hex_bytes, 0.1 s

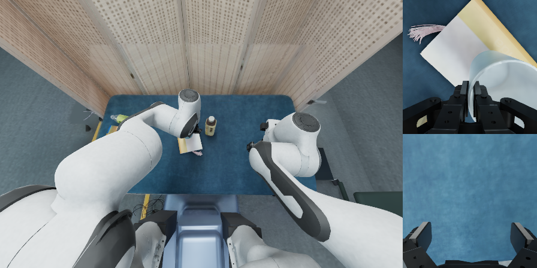R 278 654 170, 0 100 0, 99 0 -15, 80. L -61 722 313, -5 100 1, -85 -5 52, 5. Camera 870, 0 93 38, 100 0 0

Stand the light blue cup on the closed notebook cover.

8008008008008008001018077FC849800800800FEF
